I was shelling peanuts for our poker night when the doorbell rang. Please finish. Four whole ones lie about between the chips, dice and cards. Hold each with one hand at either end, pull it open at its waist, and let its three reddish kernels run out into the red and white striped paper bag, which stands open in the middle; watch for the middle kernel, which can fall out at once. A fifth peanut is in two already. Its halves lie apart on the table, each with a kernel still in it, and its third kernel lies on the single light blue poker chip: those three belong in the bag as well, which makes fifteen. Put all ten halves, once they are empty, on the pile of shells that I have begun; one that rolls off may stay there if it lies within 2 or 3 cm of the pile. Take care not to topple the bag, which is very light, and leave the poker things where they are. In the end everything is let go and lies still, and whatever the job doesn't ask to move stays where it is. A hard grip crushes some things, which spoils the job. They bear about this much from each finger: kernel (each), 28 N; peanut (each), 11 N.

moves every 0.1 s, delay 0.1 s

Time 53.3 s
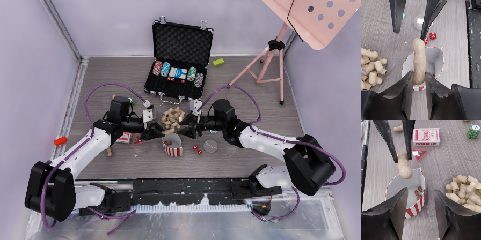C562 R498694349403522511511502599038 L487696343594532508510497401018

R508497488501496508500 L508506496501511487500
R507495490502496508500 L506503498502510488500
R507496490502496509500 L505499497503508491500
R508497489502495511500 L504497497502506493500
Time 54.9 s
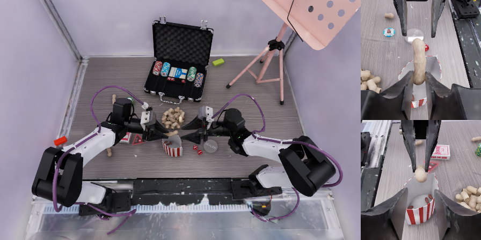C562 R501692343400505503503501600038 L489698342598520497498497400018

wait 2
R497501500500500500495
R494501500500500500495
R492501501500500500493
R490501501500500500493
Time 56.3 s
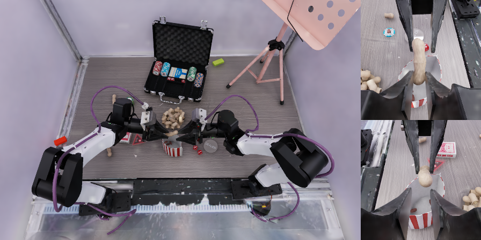C562 R496696342400508501501504600028 L489698342598520497498497400018

R490487507503502503500
R493490506502502502500
R493491506502502502500
R494491505502502502500
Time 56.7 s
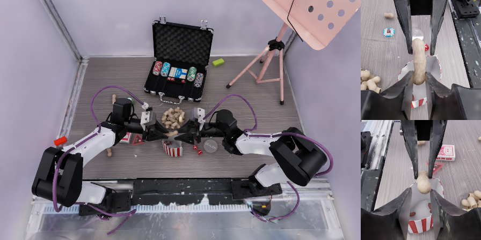C562 R495695342400507502502504600028 L489698342598520497498497400018

R494491505502502502500
R494492504
R496493504
R498496502
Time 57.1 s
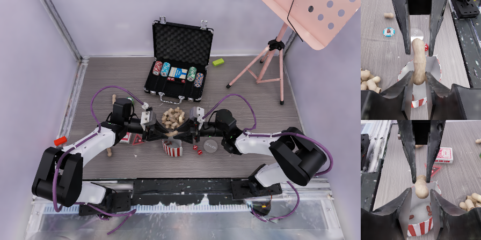C562 R493693343400505503503502600028 L489698342598520497498497400018

hold
hold
hold
hold
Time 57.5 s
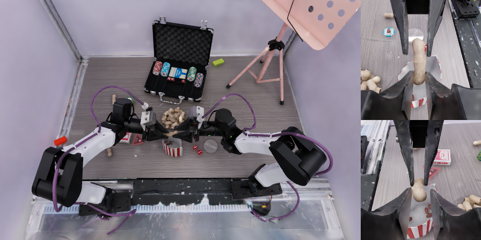C562 R493693344400505504504502600028 L489698342598520498498497400018

R500500499500499500495
R500500499500499500495
R500500499500499500493
R500500499500499500493
R500500500500500499493
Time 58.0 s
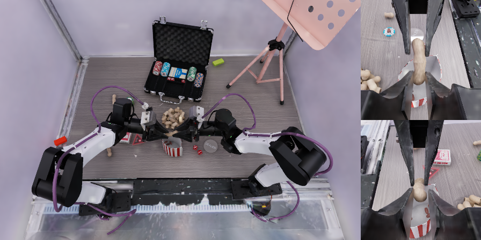C562 R493693344400505504504502600019 L489698342598521498498497400018

R500500500500500500495
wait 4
R502499500 L499499499
R504497500
R507494500 L497499499
R510492500 L495499499
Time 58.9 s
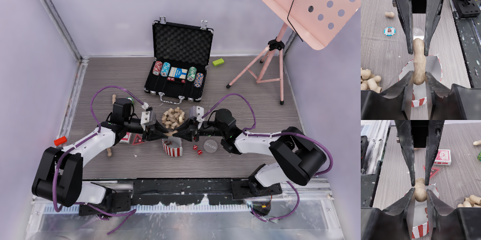C562 R493693344400505504504502600017 L489699342598521498499497400018

R513489499 L494499499
R514487500 L492500500
R510494499500500492500 L496500501494498505500
R505504497499499484500 L500500500489498509500
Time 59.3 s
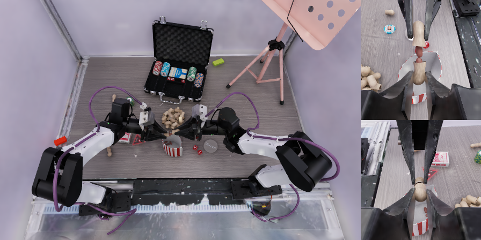C562 R496689344400504505505501600017 L487700342598521498499495400018

R501511497498499476500 L503499502485496513500
R501519495498499472500 L502502503482494516500
R503528493496500469500 L502508498479493518500
R506534493495501467500 L500509497477491520500
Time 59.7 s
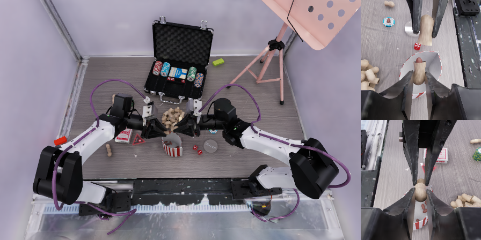C562 R493686344402521503503499600017 L487698344595532499504483402018

R508535495496502466500 L499508496461483518500
R508535496496502466500 L498506497446475516500
R509536496496501466500 L498506497433466513500
R510535496497501466500 L498505496427462512500
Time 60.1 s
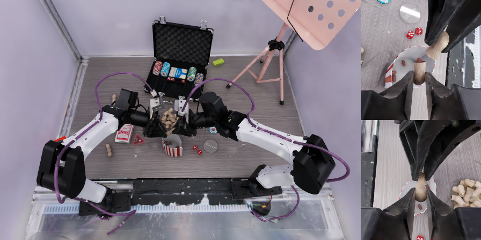C562 R491690344411546503503500600017 L488699344589545498525449418018

R510532496497501466500 L499502497426458511500
R511530496498501467500 L500498499426456511500
R512525496498501467500 L500496502427453511500
R513521496498501467500 L501496503427452511500
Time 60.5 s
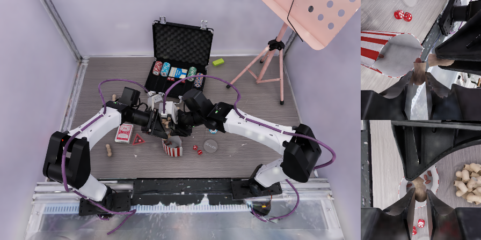C562 R489695344427568502504500600017 L488700342584554497552417482018

R514518496498501467500 L501496504428450511500
R515517495498500467500 L502496504429449510500
R518518493497500474500 L502497503430447509500
R519519490496499480500 L501498502431445509500
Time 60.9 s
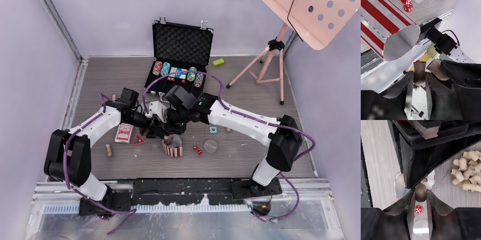C562 R488696346445583505505498600017 L488700343579562496552437558018

R520516488496499487500 L500497503432443509500
R516511490496498491500 L500494505435442510500
R511508493498498494500 L499496504452457508500
R509507495498499495500 L499500502468471506500
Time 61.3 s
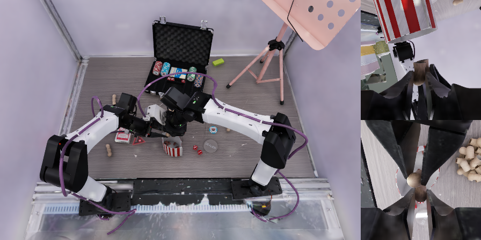C562 R491699344451587503505500600017 L488698345575566497514488598018

R506500497499502503500 L499503500499499502500
R503493498500505511500 L500504497524521499500
R502483504501509518500 L500503496544537496500
R499469511502511525500 L501502498555546494500
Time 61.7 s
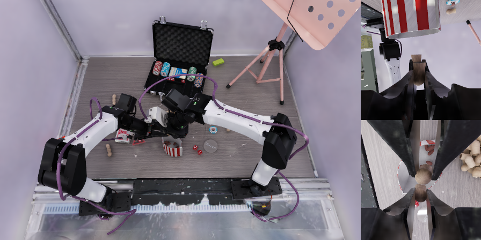C562 R494701342452588502506501600017 L487700344574567496520483597018

R492464524504513530500 L502497501563551492500
R491470534504513531500 L502493503568552490500
R491486537504512530500 L502493503570553489500
R490495538505511530500 L502494502571552489500
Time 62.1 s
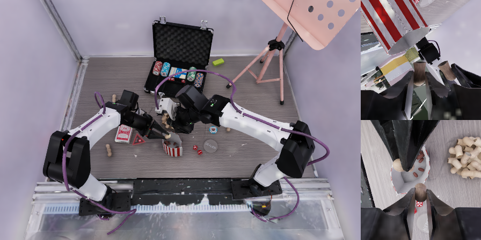C562 R495695350434574514520499598017 L488700343577564497554437556018

R489498537507510530500 L502496503572552489500
R487495538509510532500 L502496504573551489500
R486491539511510534500 L504495504575550489500
R487490539513510534500 L506492505576550488500
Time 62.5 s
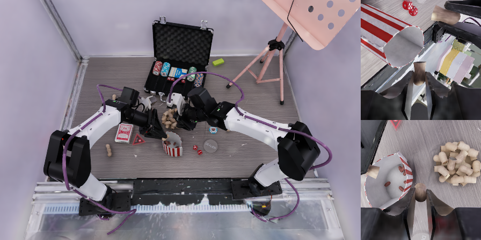C562 R496703359424561524531502595017 L486701342581559497558420484018

R488491538515510534500 L506489505578548487500
R488493537516510533500 L506488504579547487500
R489499535516510532500 L505490502579546488500
R491501533516510532500 L506492502579545488500
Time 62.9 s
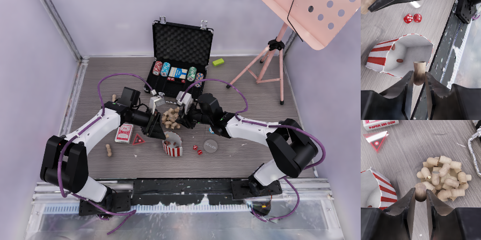C562 R495709368416540537541501591017 L486701342585552499529451418018

R493498529515508527500 L502492502558532497500
R495492526514506521500 L499491501538519504500
R497484521512504517500 L498490501522508507500
R499484516510503513500 L492493499512501511500
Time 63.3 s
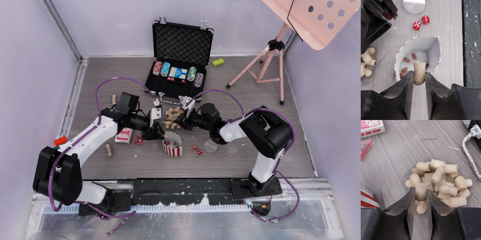C562 R493717374414525544546502589017 L485701342586552500505491401018

R502490511508502510500 L489493499507497511500
R503497507505502507500 L488491499505496511500
R504500504504501506500 L490490499504496510500
R504499503503501505500 L492490499503496508500
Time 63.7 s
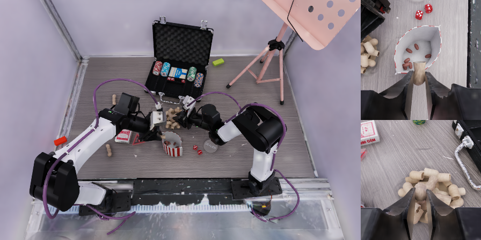C562 R492717376413520545546500589017 L482701341580560504509495401018

R504499502503501505500 L492492499503496510500
R505500502502501505500 L492492499502494511500
R505501502502501504500 L492491499502493513500
R505500501502501504500 L493490500501494510500
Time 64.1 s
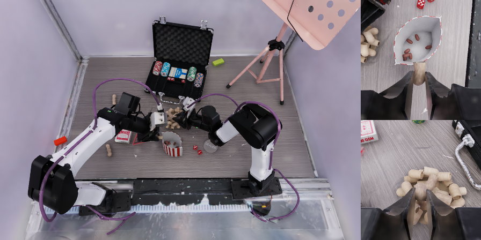C562 R492719376413519546547500589017 L480700340573568506512497401018

R505496501502501504500 L495491501501495507500
R505494501502501504500 L496492501501496504500
R505493501502501504500 L499493501502497502500
R505494501502501504500 L500492501
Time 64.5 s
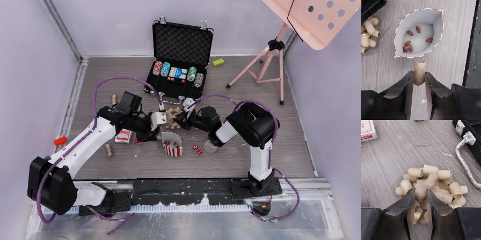C562 R492720377413518546547500589017 L478700340569572508515496401018

R505494501502501504500 L502492502
R504495501501501503500 L502492502
R502495501 L502493502
R500495500 L501496502
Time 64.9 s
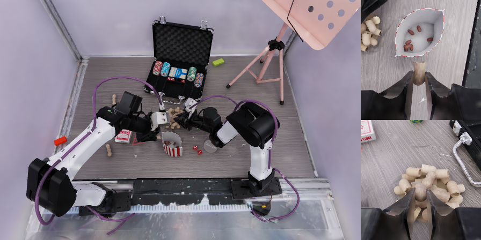C562 R494719377413516547548500588017 L479699340568572510516498401018

R500497499 L500498501
hold
hold
hold
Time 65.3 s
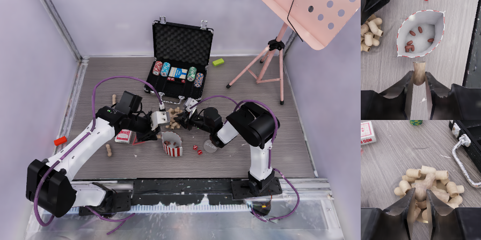C562 R494719377413515547548500588017 L479698340568572511517499401018

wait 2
R500499500500500500513
R500500500500500500513
R500497500500500500511 L502495508500497500500
R500495500 L505489515500493500500
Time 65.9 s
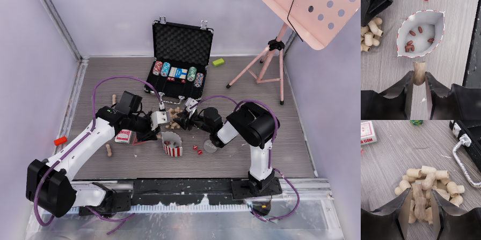C562 R494719377413515547547500588029 L479698340568572511517499401018

R500487500 L509490529500490500500
R500480500 L512498539498489501500
R500478500 L512509539497490502500
R505485500498505497509 L513515542497490502500
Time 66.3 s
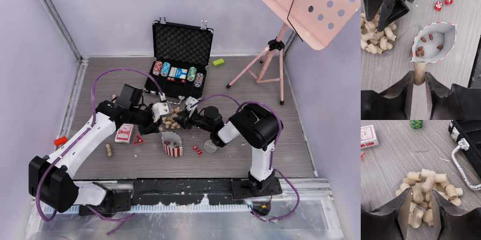C562 R494713377413513547547499588029 L482694349568572517525499403018

R510495500495510494509 L513514545499490501500
R514503500493513492507 L514511547500490500500
R522505500492517490500 L515515549501490500500
R526508497491518489500 L514518549501490500500
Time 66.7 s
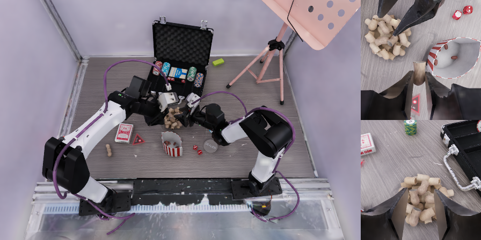C562 R497709377417517554554499584038 L486698360565573520532498405018

R528510497491518489500 L514519547501490500500
R532509497490519489500 L514524546501490500500
R535511497490519489500 L514528544501489500500
R534513495489518489500 L513530541502490500500
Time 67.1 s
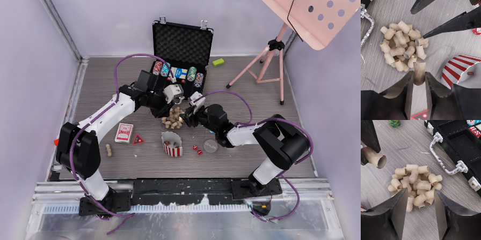C562 R505708377428525565567500574038 L490703371563574525540497408018

R538512494488519489500 L511537532502489500500
R541513494487521489500 L510542524502488500500
R536514494488518490500 L508537516502490500500
R541515494487520489500 L505540508501489500500
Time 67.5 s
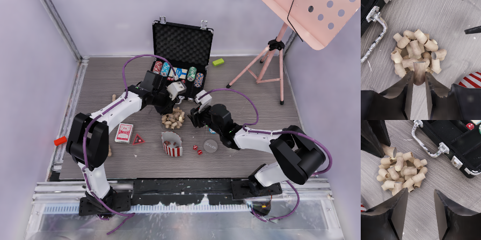C562 R514706376441534573578501563038 L492712379560573532548499412018

R545517494485522489500 L503540504500488501500
R552515494484525488500 L501532503500490501500
R555510494484527489500 L501523504500493501500
R556508496484528490500 L501516504500496500500
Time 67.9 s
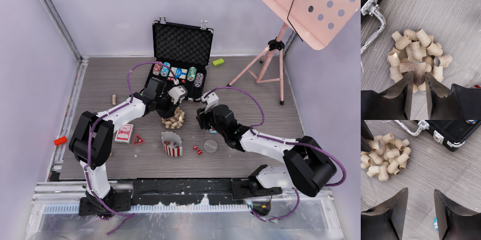C562 R526710373457547577588502548038 L493718379557574537555499417018

R555506496484528491500 L500515503
R555508495484528492500 L500516500
R555510494484528493500 L499517499
R552514493484527494500 L499516498
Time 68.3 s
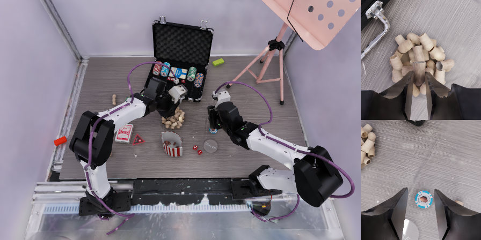C562 R541711373479560577597502525038 L493719380557573538557499418018

R547515493485524495500 L499511498
R537512494488520495500 L500504500
R528513496490517496500
R520512498491516496500 L501498500
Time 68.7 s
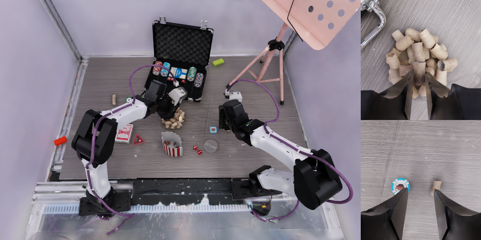C562 R552716371495569572600503505038 L493722380556574538557499418018

R516513499492514497500
R515512499493513496500
R514508501495512496500
R512507502496509496500
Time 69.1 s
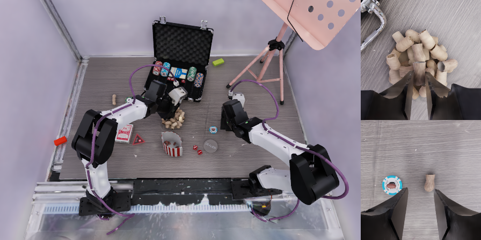C562 R555720369501574567600503495038 L493722380556574538557499418018

R510507502498506496500
R509507503499505496500
R508507502499504496500
R507507502499503496500
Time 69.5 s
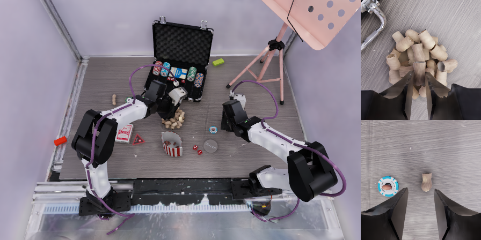C562 R556722369503576565600503492038 L493722380556574538557499418018

R508507501499503496500
R507506501500503496500
R507506500500503496500
R507506500499503496500
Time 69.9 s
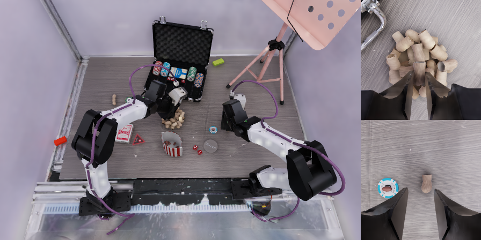C562 R556722370503575566600503492038 L493722380556574538557499418018

R507505500499503495500
R507504500499502496500
R505502500500501497500
R503500500
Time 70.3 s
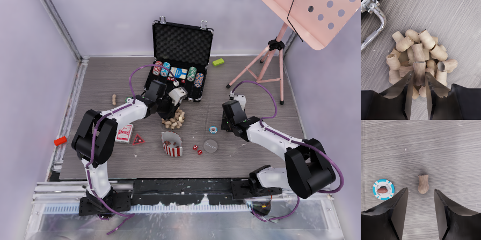C562 R557723370507576565599500490038 L493722380556574538557499418018

hold
hold
hold
hold
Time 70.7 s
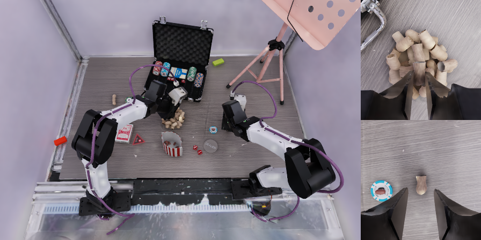C562 R558724370508575565599499489038 L493722379556574538557499418018

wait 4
R500502500500500500495
R500505500500500500495
R500508500500501500493
R499510501500501500494
R499511502500501500495
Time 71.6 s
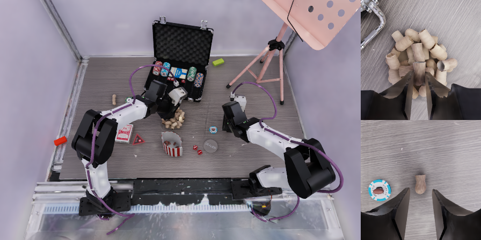C562 R558725369508576565599499489030 L493722379556574537557499418018

R499511502
R499510502500502500500
R499509502
R499509502
